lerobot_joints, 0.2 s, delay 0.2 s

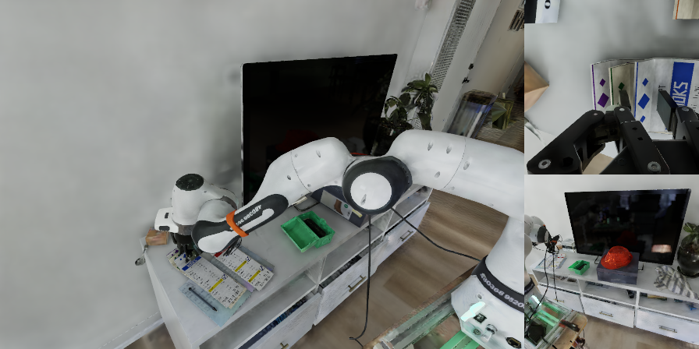R joints 36 84 20 -43 -35 138 -56, 573 -578 28, 9 -20 -98, -42 88 -22, 32. Camera 644 51 731, -42 -74 -53, -89 46 5
{"j1.pos": 36.0, "j2.pos": 84.4, "j3.pos": 20.1, "j4.pos": -43.1, "j5.pos": -34.7, "j6.pos": 137.6, "j7.pos": -55.7, "grip.pos": 37}

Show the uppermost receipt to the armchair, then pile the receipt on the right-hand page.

{"j1.pos": 36.2, "j2.pos": 84.8, "j3.pos": 20.1, "j4.pos": -42.4, "j5.pos": -34.2, "j6.pos": 137.3, "j7.pos": -56.0, "grip.pos": 37}
